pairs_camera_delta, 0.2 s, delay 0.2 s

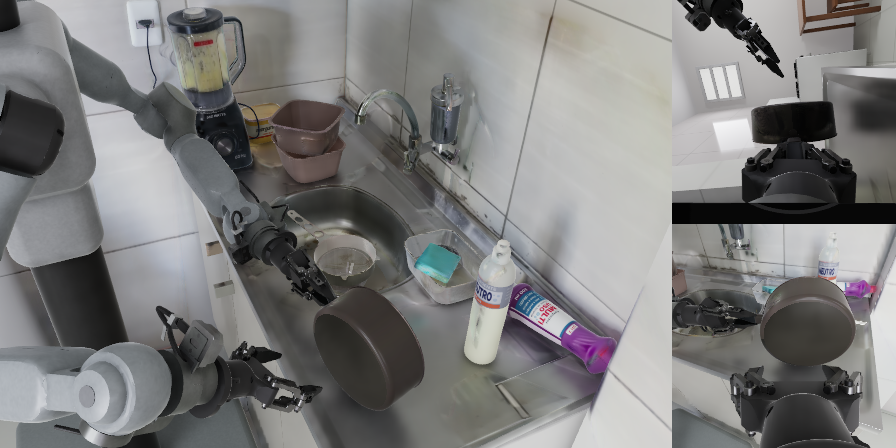R -56 221 893, 56 14 81, 71 42 -56, 89. L -9 134 1041, 58 47 -67, 9 77 63, 24. Camera 838, 0 -80 -59

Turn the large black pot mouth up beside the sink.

L: position x=-14 y=-8 z=+6 rotation rx=+11.1 ry=+3.4 rz=-12.8 grip=-24
